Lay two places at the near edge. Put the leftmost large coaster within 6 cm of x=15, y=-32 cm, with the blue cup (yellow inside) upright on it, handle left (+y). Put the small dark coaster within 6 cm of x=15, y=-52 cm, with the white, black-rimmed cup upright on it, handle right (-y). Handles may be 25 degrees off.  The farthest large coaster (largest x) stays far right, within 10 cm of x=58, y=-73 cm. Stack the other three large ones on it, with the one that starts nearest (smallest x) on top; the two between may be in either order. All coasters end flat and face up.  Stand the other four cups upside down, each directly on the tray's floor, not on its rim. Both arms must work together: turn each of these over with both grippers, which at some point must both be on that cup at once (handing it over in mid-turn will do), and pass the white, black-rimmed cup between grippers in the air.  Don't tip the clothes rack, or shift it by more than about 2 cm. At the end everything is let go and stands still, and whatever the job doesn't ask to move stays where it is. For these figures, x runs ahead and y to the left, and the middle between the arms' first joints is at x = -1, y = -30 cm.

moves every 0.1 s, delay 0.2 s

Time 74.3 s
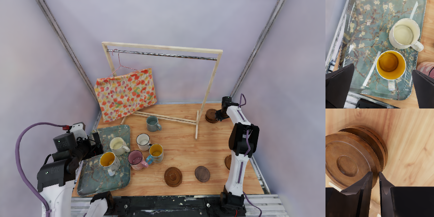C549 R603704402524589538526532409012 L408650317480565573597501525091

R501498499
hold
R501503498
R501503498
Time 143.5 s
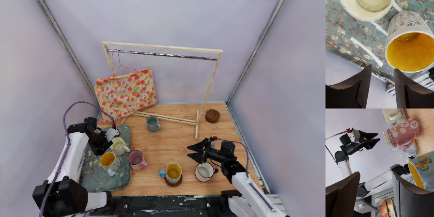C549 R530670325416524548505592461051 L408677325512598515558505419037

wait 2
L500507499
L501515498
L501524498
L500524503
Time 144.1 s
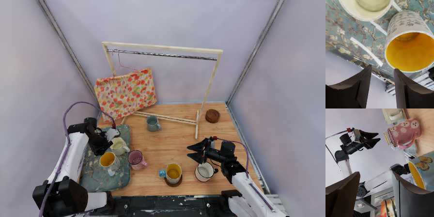C549 R530669325415524548505592462051 L408678324513598515558505419037

L499521508503500501500
L499514510504500501500
L499511510504500501500
L499510509504500501500
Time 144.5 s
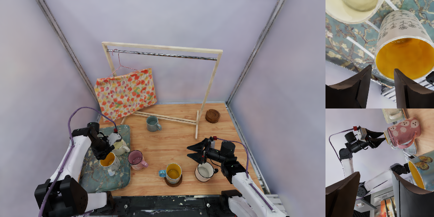C549 R530669325415524547505592462051 L409685322513598511558501419037

L499510508504500501500
L499510508503501501500
L499509508503500501500
L499509508503500501500
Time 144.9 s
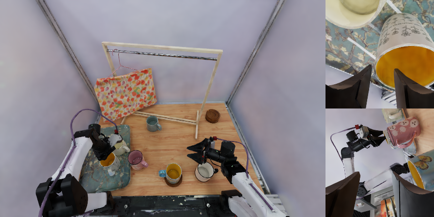C549 R530670324415524547505592462051 L408689322513598512558502419037

L499509507
L499506506
L499503507
L499501506
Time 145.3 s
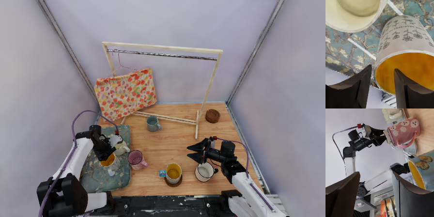C549 R530669324415524547505592462051 L408691322513598513558503419037

L499501506
L499501505
L500502504
L500502503
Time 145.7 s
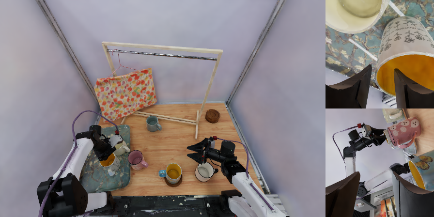C549 R530669324415524547505592462051 L408692323513598514558504419037

L500502502
hold
hold
hold
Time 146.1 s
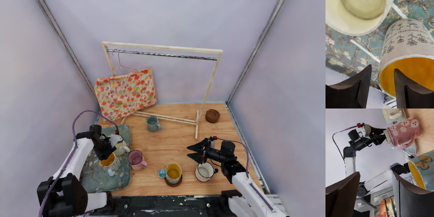C549 R530669324415524547505592462051 L408692324512598516558506419037

hold
hold
hold
hold
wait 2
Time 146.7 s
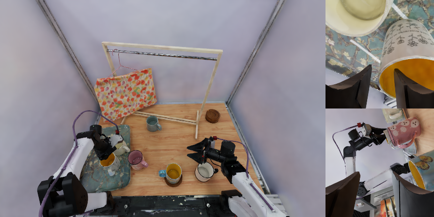C549 R530669324415524547505592462051 L408692324512598515558505419037

R500500500500500500519 L500500499500500500464
R500500500500500500519 L500500499500500500464
R500500500500500500513 L500500499500500500478
hold
hold
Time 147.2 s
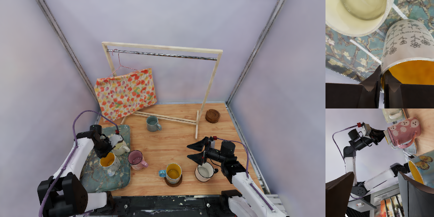C549 R530669324415524547505592462069 L408692324512598516558506419006

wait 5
L499492502502501500496
L498484505504501501496
L499476504504501500496
L500468504505501500496
L503454501508500496496
L506443498512500493496
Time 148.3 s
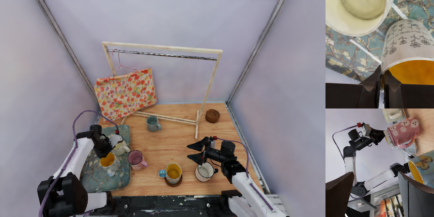C549 R530669324415524547505592462070 L408691324512598515558505419006

L508446497512500492496
L513445492513500488496
L517447489513501486496
L518451490512501485496
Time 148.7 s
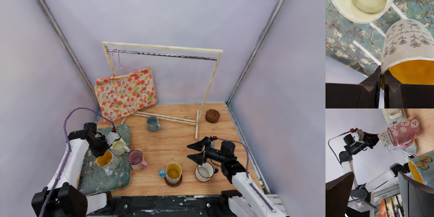C549 R530669324415524547505592462070 L408681323514597521559509419006

L521446492515501483496
L525443494517501480496
L523452497516501482496
L527453501518502480496
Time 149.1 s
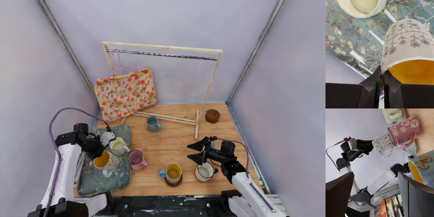C549 R530669324415524547505592462070 L411671318523593528561509421006

L530454505519502478496
L532454514522502475496
L534453521525502473496
R495498503502499501500 L536456528526502472496
